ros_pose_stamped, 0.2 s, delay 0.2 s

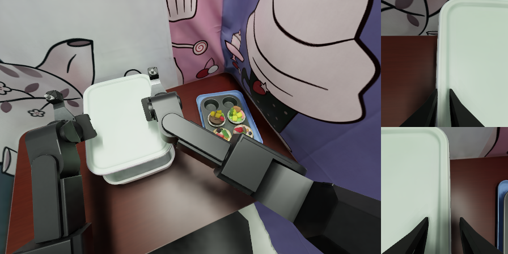R 561 134 178, 59 26 -76, 34 -94 -6, 42. L 480 352 183, 63 19 -76, 34 -94 5, 15. Base. Camera 218 26 628, 50 1 -86, 0 -100 -1
right_pose: {position: {x: 0.5609, y: 0.1337, z: 0.1780}, orientation: {x: -0.926, y: -0.151, z: -0.334, w: 0.086}}
right_gripper: {position: 0.0419}
left_pose: {position: {x: 0.4798, y: 0.3520, z: 0.1827}, orientation: {x: -0.921, y: -0.172, z: -0.347, w: 0.040}}
left_gripper: {position: 0.0155}
base: {forward: 0.0000, left: 0.0000, turn_left: 0.000}

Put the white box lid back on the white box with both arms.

right_pose: {position: {x: 0.5609, y: 0.1335, z: 0.1763}, orientation: {x: -0.927, y: -0.151, z: -0.332, w: 0.086}}
right_gripper: {position: 0.0000}
left_pose: {position: {x: 0.4798, y: 0.3520, z: 0.1826}, orientation: {x: -0.921, y: -0.172, z: -0.346, w: 0.039}}
left_gripper: {position: 0.0000}
